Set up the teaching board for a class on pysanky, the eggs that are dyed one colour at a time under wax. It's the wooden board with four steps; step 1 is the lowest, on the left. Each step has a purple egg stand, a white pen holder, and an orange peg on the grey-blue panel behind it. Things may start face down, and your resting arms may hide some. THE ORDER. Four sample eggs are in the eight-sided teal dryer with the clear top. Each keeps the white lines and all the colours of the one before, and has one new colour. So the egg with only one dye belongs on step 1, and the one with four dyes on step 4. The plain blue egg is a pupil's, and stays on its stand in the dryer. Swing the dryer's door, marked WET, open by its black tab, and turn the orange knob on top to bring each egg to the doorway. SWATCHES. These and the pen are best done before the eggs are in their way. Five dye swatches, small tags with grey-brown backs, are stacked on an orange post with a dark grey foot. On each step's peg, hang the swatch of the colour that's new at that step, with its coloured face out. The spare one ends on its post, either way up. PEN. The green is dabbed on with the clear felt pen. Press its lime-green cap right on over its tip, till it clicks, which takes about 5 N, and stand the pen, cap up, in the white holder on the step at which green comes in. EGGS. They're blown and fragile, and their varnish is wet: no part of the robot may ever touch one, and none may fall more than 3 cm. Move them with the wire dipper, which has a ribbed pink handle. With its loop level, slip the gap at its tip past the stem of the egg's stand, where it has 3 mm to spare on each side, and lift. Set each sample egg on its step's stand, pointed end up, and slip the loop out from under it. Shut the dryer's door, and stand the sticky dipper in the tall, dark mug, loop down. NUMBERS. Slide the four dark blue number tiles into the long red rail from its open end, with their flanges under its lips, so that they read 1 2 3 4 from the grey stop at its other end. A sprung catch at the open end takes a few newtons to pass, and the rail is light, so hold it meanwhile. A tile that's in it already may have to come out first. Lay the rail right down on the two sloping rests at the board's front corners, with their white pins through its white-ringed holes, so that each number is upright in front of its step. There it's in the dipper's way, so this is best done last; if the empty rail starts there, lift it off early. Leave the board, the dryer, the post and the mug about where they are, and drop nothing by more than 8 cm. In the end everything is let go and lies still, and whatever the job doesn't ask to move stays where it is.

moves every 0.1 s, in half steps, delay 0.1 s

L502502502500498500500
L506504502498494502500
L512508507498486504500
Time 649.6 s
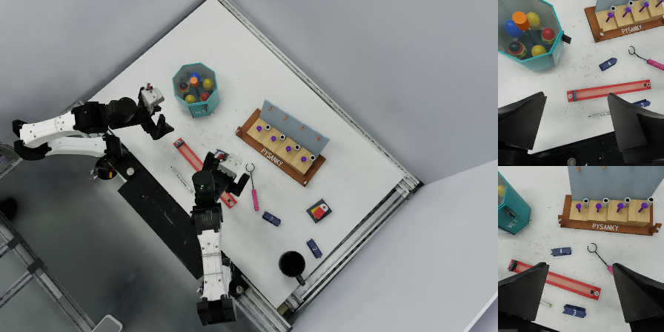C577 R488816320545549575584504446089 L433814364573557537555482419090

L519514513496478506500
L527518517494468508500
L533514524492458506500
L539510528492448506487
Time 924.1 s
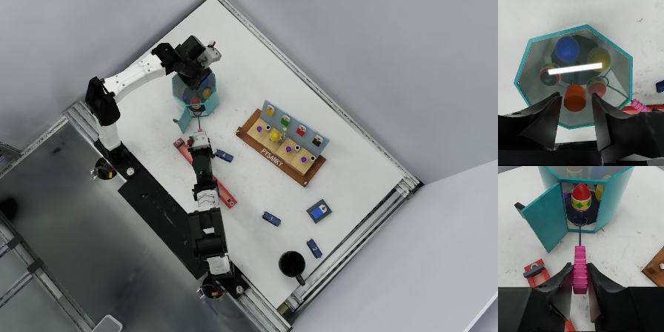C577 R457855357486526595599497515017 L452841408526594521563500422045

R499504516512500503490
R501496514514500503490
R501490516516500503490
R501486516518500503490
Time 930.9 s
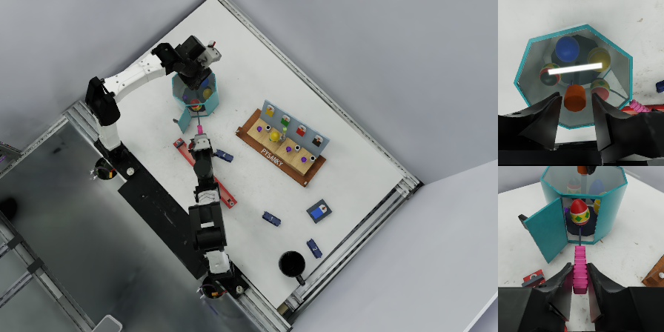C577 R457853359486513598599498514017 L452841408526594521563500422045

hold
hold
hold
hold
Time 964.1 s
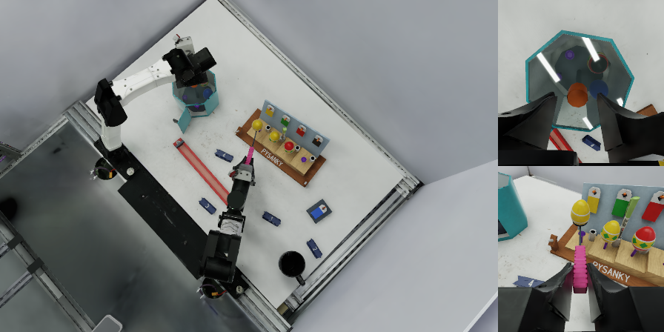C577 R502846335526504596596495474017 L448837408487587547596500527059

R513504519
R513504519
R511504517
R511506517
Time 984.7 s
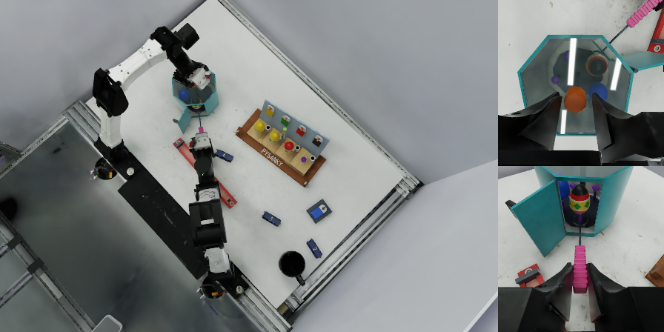C577 R457859360486519597599498515017 L454840404539587469438500421046

R500494508510500501490
R500492506508500500490
R500492502
R500492502
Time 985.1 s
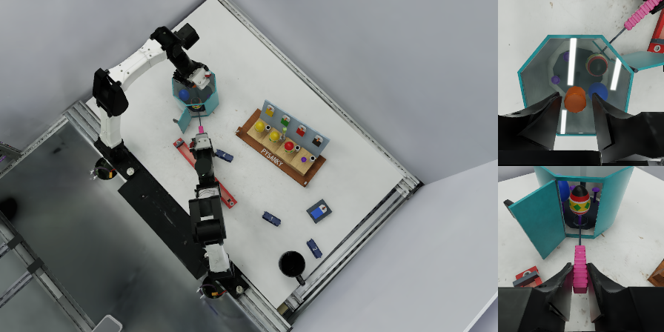C577 R457859361486516598599498514017 L454840404539587469438500421046

hold
hold
hold
hold
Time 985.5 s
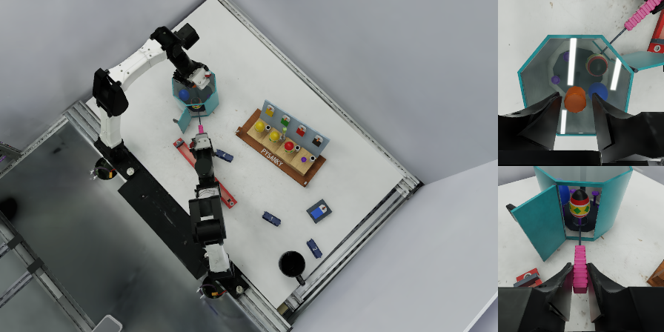C577 R457858361486515598599498514017 L454840404539587469438500421046

hold
R500496500
R500492500502500500490
R502484500
R502476500506500500490
R502470502506500500490
R500462502508500500490
R500462502508500500490
R502458502508500500490
R500458502508500502490
R500458502508500502490
R500460502508500502490
R500462502508500502490
R500462502508500502490
R502466502508500500490
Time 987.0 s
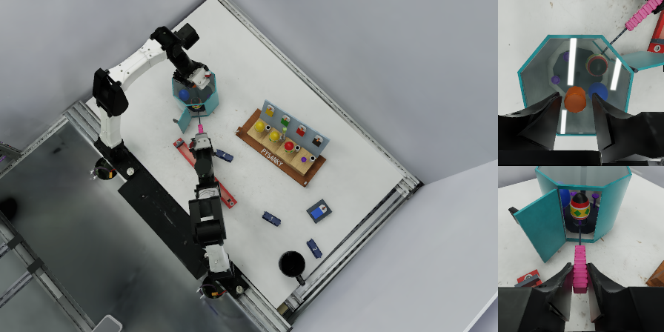C577 R457857361486513598599498515017 L454840404539587469438500421046

R500478500
R500494500
hold
R500504500
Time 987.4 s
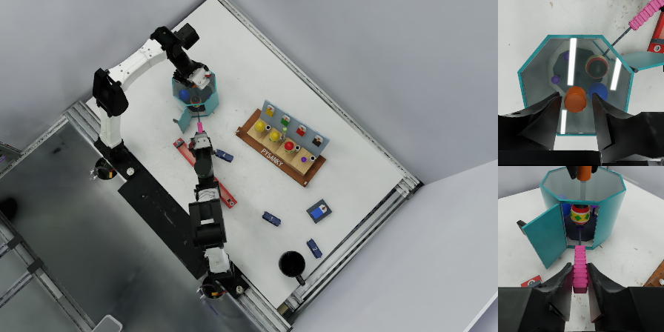C577 R457852362486510599599497514017 L454840404539587469438500421046

R500504500
R500504500
R500504500
R502504500
R500504500
R500504500
R500504500
R500504500
R500504500
R500504500
R500504500
R500504500
hold
R500504500
hold
R500504498
R502504498
R502504496
R502504494
R503504490
R503506488
R503506486
R503508482
R503510482
R503508482
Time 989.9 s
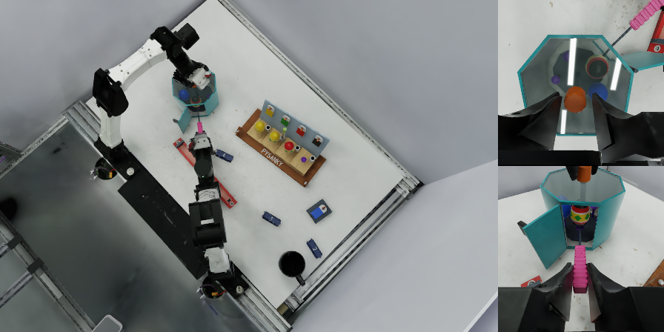C577 R457852361486509599599497514017 L454840404539587469438500421046

R503504486
R503504486
R503502488
R503502488
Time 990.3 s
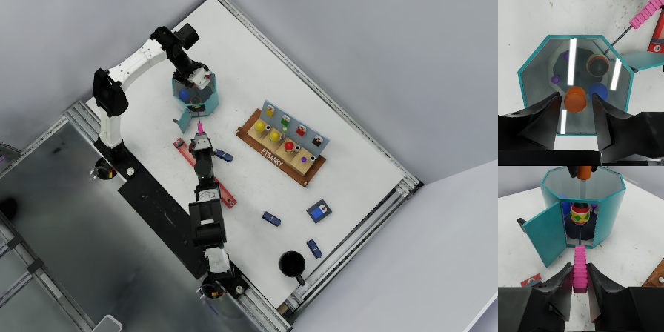C577 R457853361486510599599497514017 L454840404539587469438500421046

R503500490
R502494494
R502490498
R500488500
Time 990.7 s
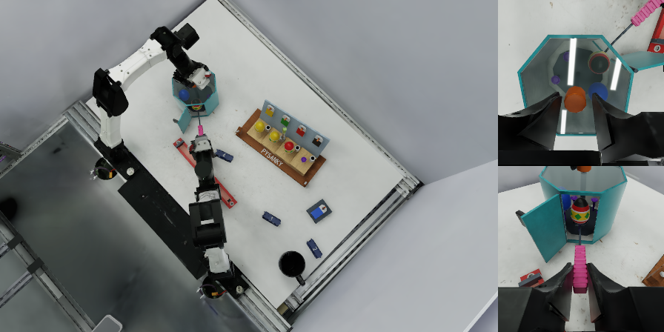C577 R457855359486511598599497515017 L454840404539587469438500421046

R500492500
hold
R502500498
R502502496
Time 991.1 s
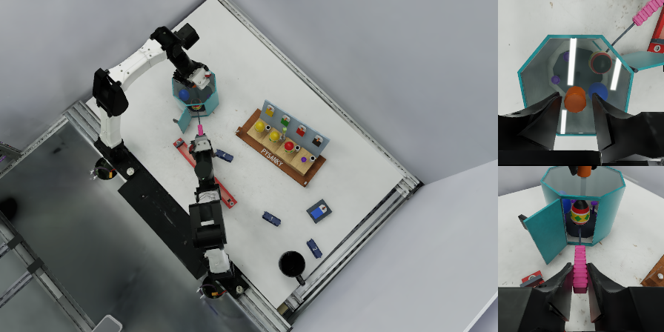C577 R457853359486510598599497515017 L454840404539587469438500421046

R502502492
R503502490
R503500484
R505500480
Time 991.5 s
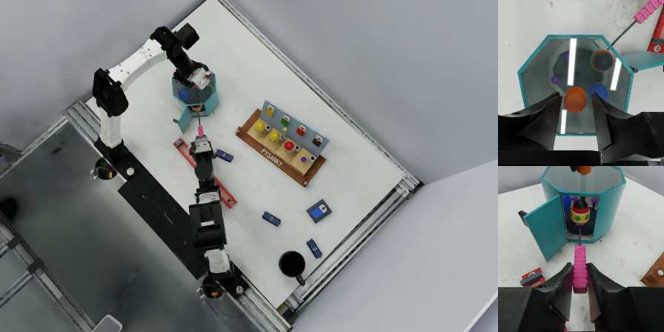C577 R457854358486511598599497515017 L454840404539587469438500421046

R505502472
R506502470
R508502462500502502490
R508498458
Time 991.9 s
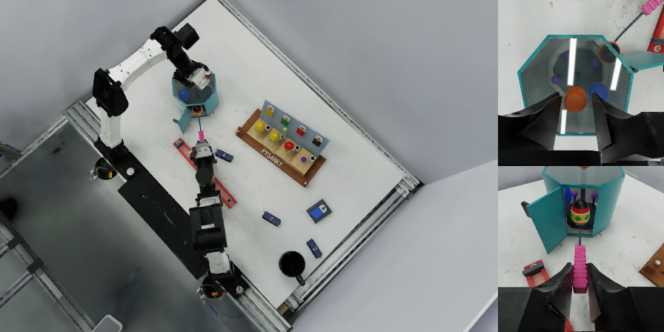C577 R458855353486511598599497515017 L454840404539587469438500421046

R509490448498502500490
R511484444496502500490
R517478437494504500490
R524480431488506499490
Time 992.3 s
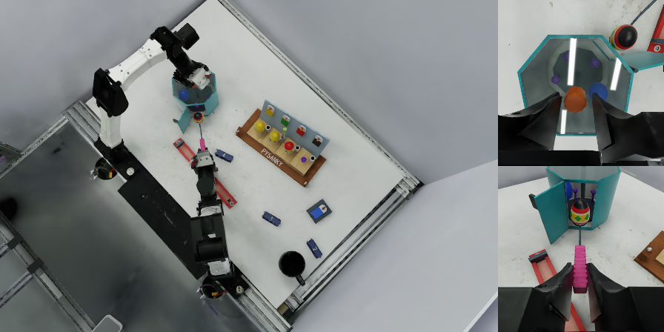C577 R459852344486511598599497515017 L454840404539587469438500421046

R540488430486512499490
R552494431482518499490
R549510448482516499490
R562518455480524499490
